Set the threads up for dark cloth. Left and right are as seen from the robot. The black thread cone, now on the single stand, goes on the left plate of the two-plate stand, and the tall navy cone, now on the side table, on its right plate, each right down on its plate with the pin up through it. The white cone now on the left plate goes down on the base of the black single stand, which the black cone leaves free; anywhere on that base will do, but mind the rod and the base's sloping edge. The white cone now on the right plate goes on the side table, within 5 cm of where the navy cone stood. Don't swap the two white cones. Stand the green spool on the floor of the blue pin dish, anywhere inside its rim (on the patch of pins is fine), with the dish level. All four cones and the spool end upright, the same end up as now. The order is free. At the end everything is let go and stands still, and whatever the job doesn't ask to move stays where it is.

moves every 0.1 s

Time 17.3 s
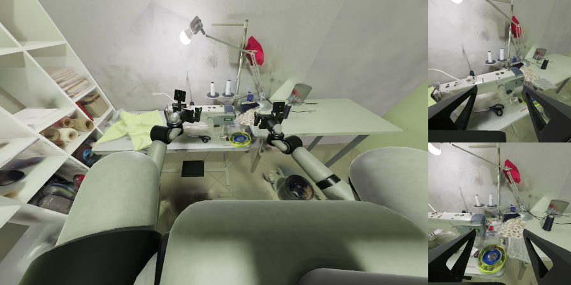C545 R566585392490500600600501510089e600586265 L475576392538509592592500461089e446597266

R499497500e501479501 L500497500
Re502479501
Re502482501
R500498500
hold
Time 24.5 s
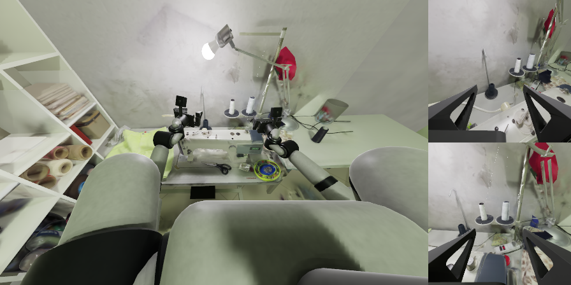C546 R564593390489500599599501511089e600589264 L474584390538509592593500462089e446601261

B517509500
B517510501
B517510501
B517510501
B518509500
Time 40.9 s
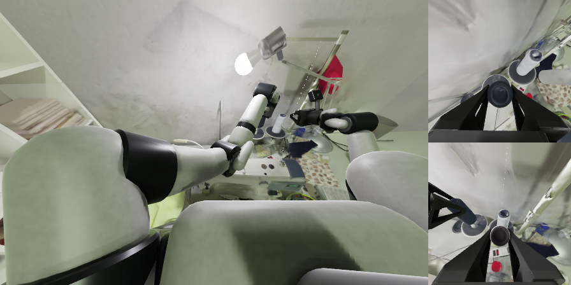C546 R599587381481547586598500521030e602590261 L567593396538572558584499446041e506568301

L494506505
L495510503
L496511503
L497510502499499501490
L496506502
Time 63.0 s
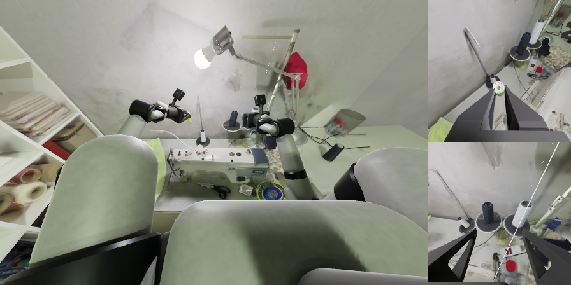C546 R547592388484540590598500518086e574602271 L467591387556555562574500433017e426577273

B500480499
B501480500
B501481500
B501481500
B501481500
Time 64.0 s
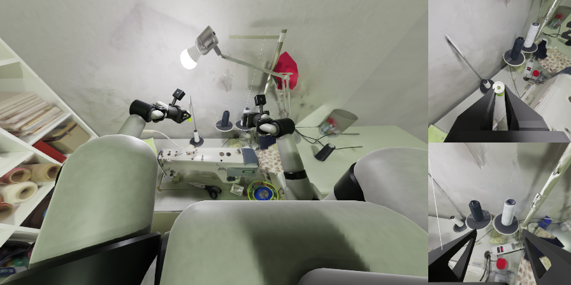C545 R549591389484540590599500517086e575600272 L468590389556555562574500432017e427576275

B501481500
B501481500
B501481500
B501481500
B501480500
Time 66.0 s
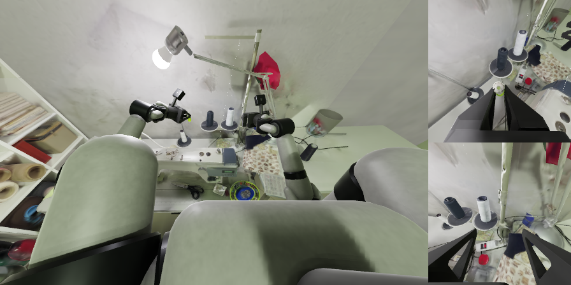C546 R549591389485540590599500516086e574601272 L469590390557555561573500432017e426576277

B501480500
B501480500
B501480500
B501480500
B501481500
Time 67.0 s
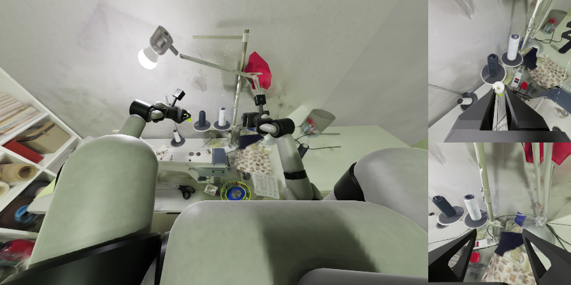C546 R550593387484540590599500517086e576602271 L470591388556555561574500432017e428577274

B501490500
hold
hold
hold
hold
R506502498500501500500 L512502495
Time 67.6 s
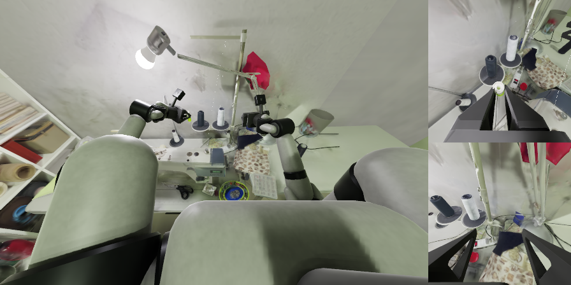C545 R543594392483540590598500518086e570604276 L463593392555555563575501434017e423579277

R512505496500502500500 L523504491
R516508494500504501500 L533507487
R518510494499504500500e490508487 L534512486
R517509494500504500500e488508488 L534511486
R519508493500504501500 L534509487
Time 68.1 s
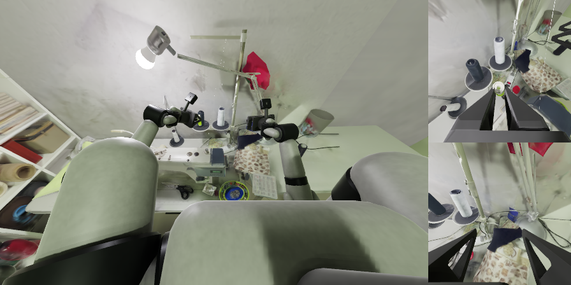C545 R550599390488541590599500513086e568607272 L479595386556555562574500433017e427585277

R518510492500504501500 L534508487
R522509493500505500500 L533509487
R512506495 L520505492
R514506495500503500500e494504491 L519506492
R517506494501504500500e493505489 L524507490
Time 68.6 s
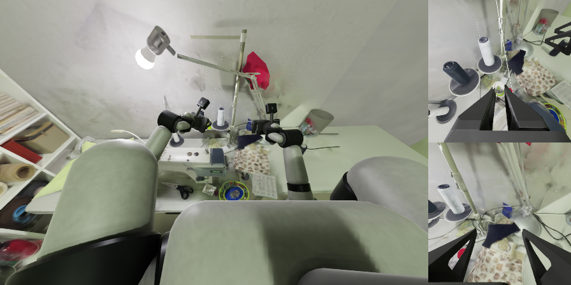C545 R558602387493541591600500507086e568609267 L492598381556555562574501433017e432590277

R523510492501505500500 L535509485e511507500
R513506495 L521506491e505502501
R514505495500503500500 L518505491499500500490
R517506495501504500500 L524506487
R522510493500505500500 L534508481
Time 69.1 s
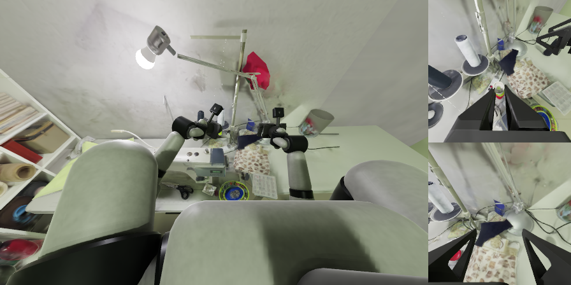C545 R567606385499541591600501500086e567610262 L506602374556556561574500432017e437593277

R512508494 L519506490
R513507495500503500500 L516509489499499502490
R517507494501503500500 L520510485499498503490
R522510492500504500500 L530511478
R513508494 L517507487e507505496
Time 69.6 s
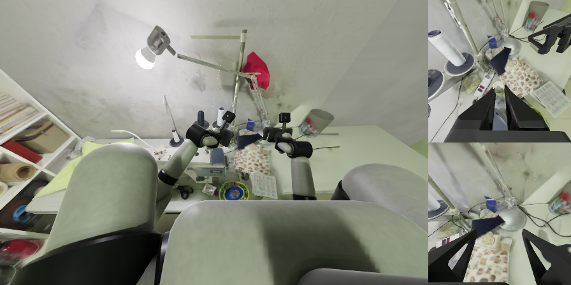C545 R575610382505541591600501494086e566611258 L518607366555558560574500433017e443598275

R511507495500503500500e495502494 L513509486499499501490
R516508494501504500500e494502492 L517511481499499502490
R522511492500505500500 L524514474498500502490
R514508495500503500500 L514509484
R513507496501503500500 L510508485499498501490e517512486
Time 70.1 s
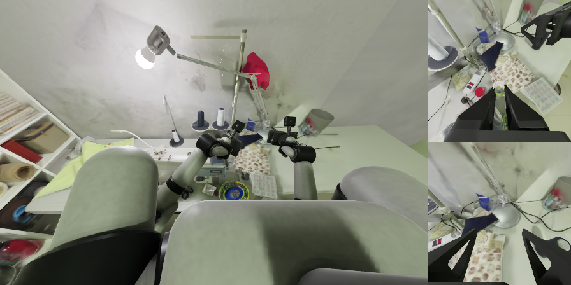C545 R582613379509540591599500490086e565612255 L525612357553560560575501433017e447601271

R516510494501504500500 L513511479499497502490e520515481
R522514491499506500500 L522517468496499501490
R513510494499504501500 L511512481497499501490
R513507495500504500500 L506510484499498502490
R517509495501505500500 L509512477499498503490e517510477
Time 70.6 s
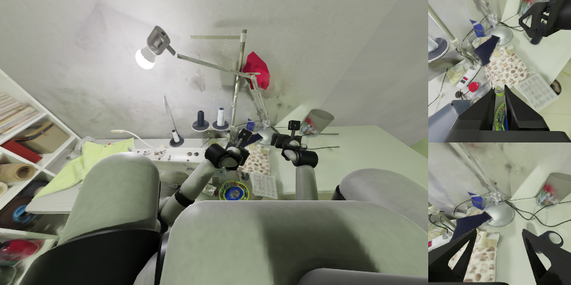C545 R589617377515540591599500483086e564613253 L532618347549563560576502435017e454606265

R522514492500506500500 L516518467497499502490e521512470
R514511494500504500500 L511512479497499500490
R513509494501504500500 L507513481498499501490
R517510493501505500500 L503516479499498502490
R522515491500506500500 L508522470e508505467
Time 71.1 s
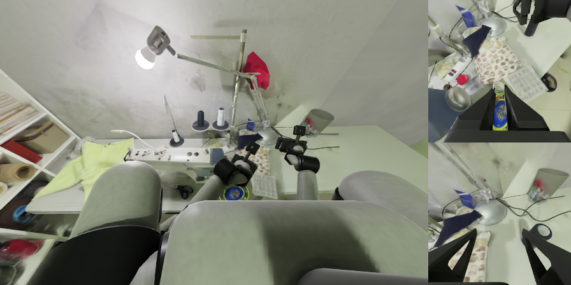C545 R597623374522539589597500476086e563613251 L537625335547567558577501436017e458609254

R523517491500507500500 L499526472e500503461
R525517490500508500500 L496526472500500499490
R519513492500506500500 L496520479
R519513491500506500500 L489521484502501499490
R522513491501507500500 L482522488504501497490e479492469
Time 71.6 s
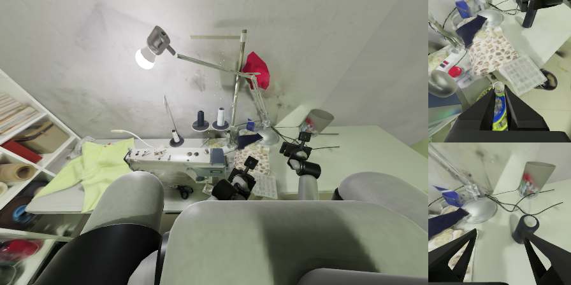C545 R607629371530538587594501467086e561614250 L534635326549564559577500436017e454609240

R521514491501507500500 L478526487e481491469
R520515491500507500500 L483529485501501499490
R522515491500507500500 L485527490503502498490
R521512492500506499500e491500505 L485526492502501500490
R516509494501505500500e490500505 L493527489500502500490
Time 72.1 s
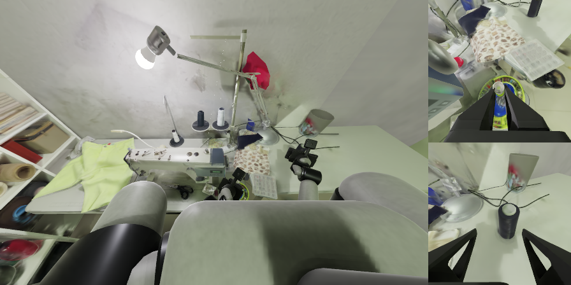C545 R617637367540539583590500457086e559614250 L526647322551560562576502435017e446606230

R512505497502504500500 L497522493
R512504497501504500500 L495522495
R509503498501503500500 L498516495500501499490
R507501499 L499513496
R506500499 L500512497
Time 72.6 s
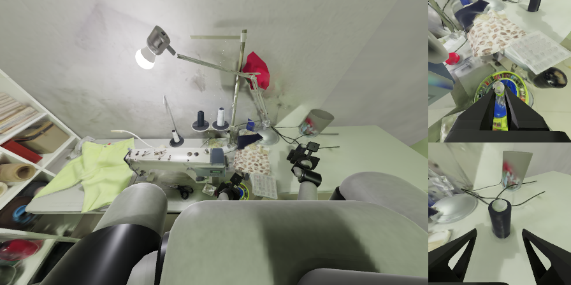C545 R621640365543538582588500453086e557614252 L525654321552558562575503434017e446605228

R506499499500502499500 L500511497
R505499500e494499505 L500510498
R505499500e494499505 L500509499
R505500500501502500500 L501509499
R503500500 L501506499
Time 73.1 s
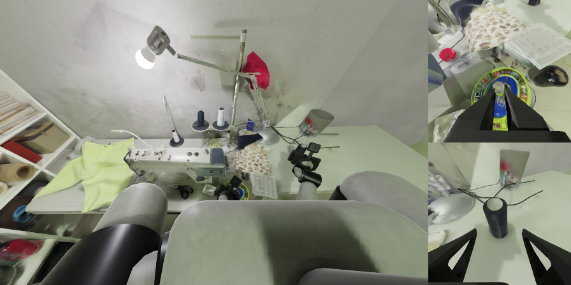C545 R623641365544538581588500452086e556614253 L524659320552559562575503434017e446605228

R502498500 L501503499
R502497500
R502497500
R502497500
R502498500
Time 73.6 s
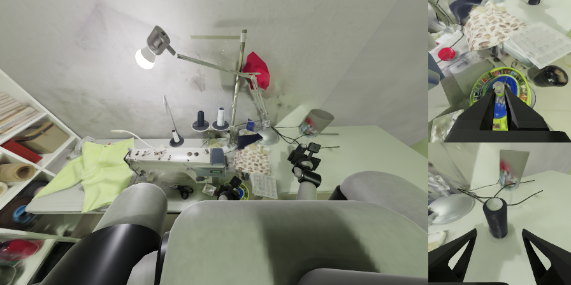C545 R623641365545538581588501452086e556614253 L525659320552559562575502434017e447606228

R502498500
hold
hold
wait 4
L500502500
L500505500
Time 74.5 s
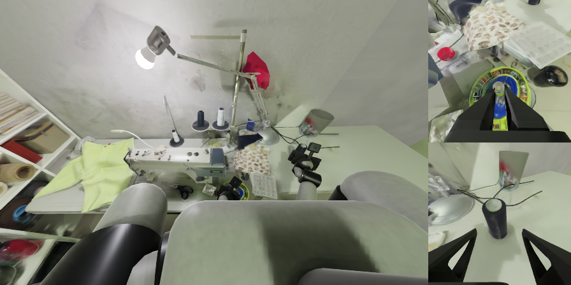C545 R623640365545537581587500451086e556614253 L525660320552559562575502434017e447606228

L500505500
L500505500
L500505501
L499505500
L500504500
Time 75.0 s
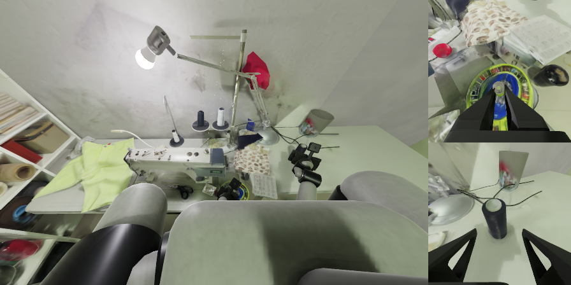C545 R623640365545537581587500451086e556614253 L525663320552559561575502434017e448606228

L500504501
L500504500
L500504501500500501490
L499507500
L499508499
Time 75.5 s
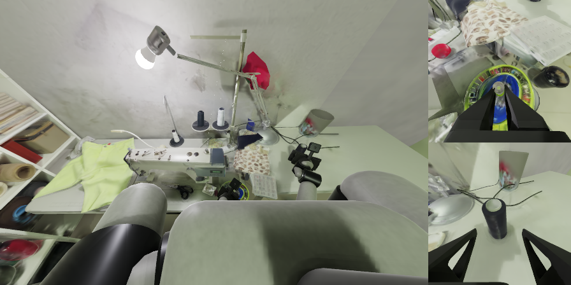C545 R623640365545537581587500451086e556614253 L526664321553557562575501434016e449607229

L500500500500500500490
L500500500
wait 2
R500503505499499498500 L499501499500500500530
R500507510497497495500 L499501499500500500530
R504510518497497495500 L499501499500500500526
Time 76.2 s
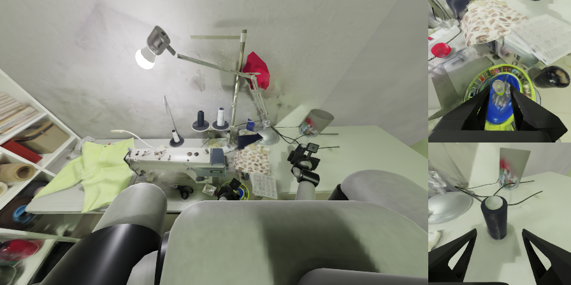C545 R624644367545538581588496452086e557613255 L525665321553558562576501435041e449607229

R508509525498497495500 L501498500500500500507
R510506525499498497500 L501498500
R509502523 L501498500
R505499514501499499460 L497486497
R502497506501499499460 L494473494
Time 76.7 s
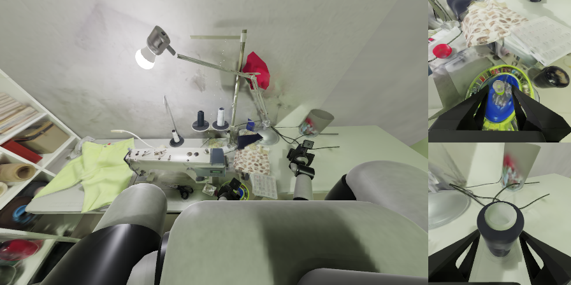C545 R627647376545537581588494454062e562611264 L525662321553557563576502435044e448606228

R500499500500500500460 L497464493500501500500
R500499499500500500460 L501466491498502501500
R500500499500499500460 L502474492
R500500499499499500460 L511478499498504502500
R500499499500500500460 L522481503496506503500
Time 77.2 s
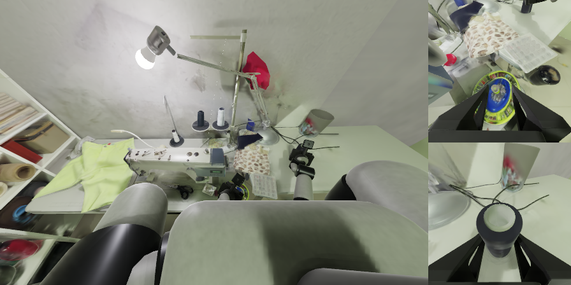C545 R628647376545537581588493454050e562611264 L527649317555561557572500431044e444604229

L525478509498506503500
L526474516499506502500
L527476514498507503500
L526477515499506502500
L520478520500504502537
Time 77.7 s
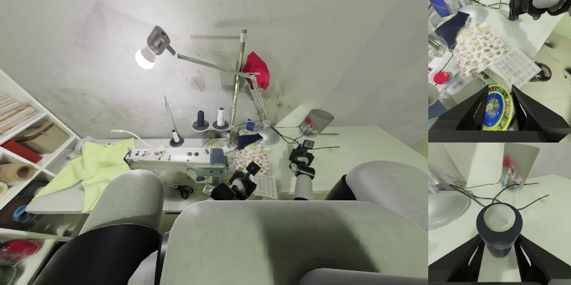C545 R628647376545537581588493454050e562611264 L540639323558565549564500424051e451608244

L516477524499504502537e513501539
L512479521500503501525e508498534
R500495500 L506478524501502499506
R500491500 L501482525
R500487502 L499482527500500499500
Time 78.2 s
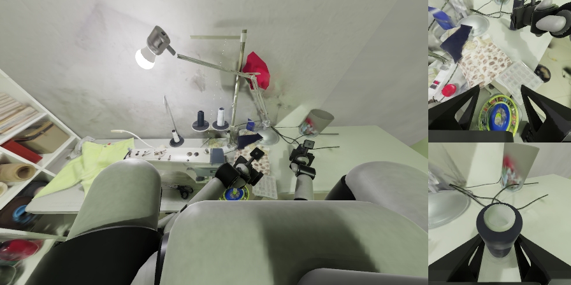C545 R628646375545538581588493454050e562611263 L543629335559566547562501421080e455608257

R499483503 L496480530502498498500
R498481503500499500490 L493483528501498498500
R498478504 L490484531501498499500
R499485503 L495487520
R496485504501498500490 L494487520501499498500
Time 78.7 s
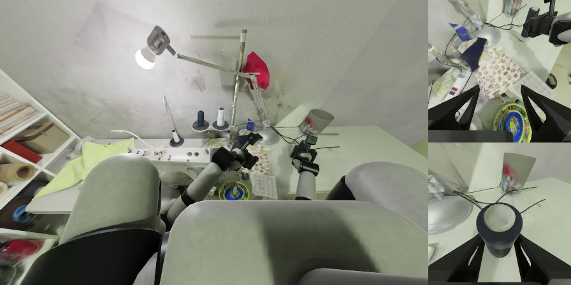C545 R627639375545538581589493454050e562611263 L540621348560562551564501423080e457607266

R493484505501497500490 L492487524501498497500
R491478507501496500490 L488483533502497498500e497492519
R493484506501497501490 L495486521e497492516
R491485507501496501490 L493486523503498498500
R487486509501495501490 L489487527503496497500
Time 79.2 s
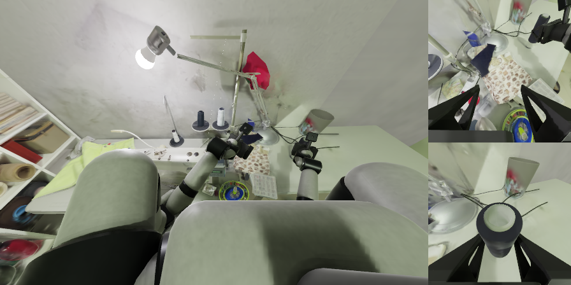C545 R624634376541539583591494458050e562611262 L534616360559559555567501426080e456605271

R484481511501495501490 L486486533502496497500
R489486508501496501490 L494487521502498498500
R488486509501495501490 L493488521502497498496
R485485510501494501490 L489489526503496497500
R480482512502493501490 L483489534503495497500
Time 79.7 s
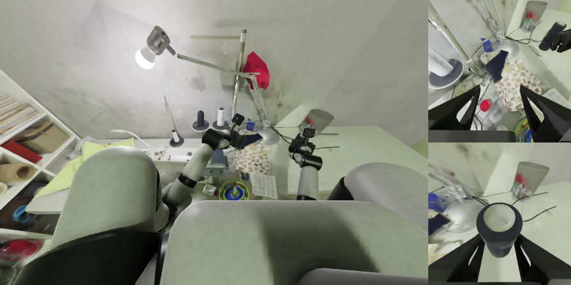C545 R617629379534540585594496465050e563611262 L527612374557555561573501431077e458603276

R487486509501496501490 L491490522502497497500
R487487509501496501490 L492492521502497497500
R484485511501494501490 L487493526503495497500
R480480514502492501490 L480494532503493497500
R488483510501495500490 L489492521503496498500
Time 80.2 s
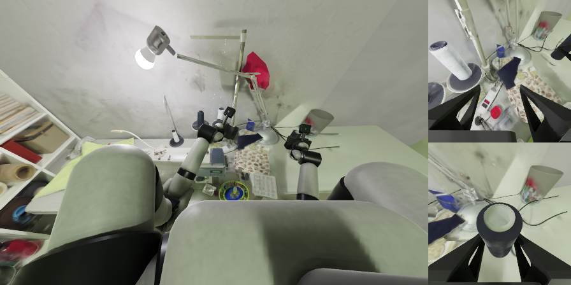C545 R610626382526541588596497473050e564611262 L520609386553550568578501438077e459602279

R488484510501496500490 L489494521503495498500
R484484511501495501490 L484496526504493497500
R480480513502493502490 L477497532504491497500
R487482510502495501490 L485496521503495499500e501495508
R490485509501496500490 L486495520503495499500e501494508
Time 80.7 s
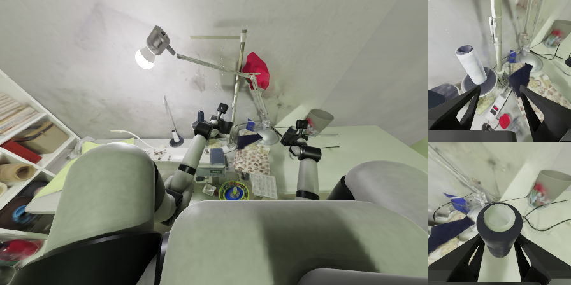C545 R604622385519541589598499479050e565611263 L513608397549544575584501445077e462601282

R489488508501496500490 L485496522504494499500
R489486508501496500490 L482499523503493499500
R491486508501497501490 L489497517502495499500
R493487507501497501490 L490495515502495499500
R492488507502497500490 L491495513503496499500
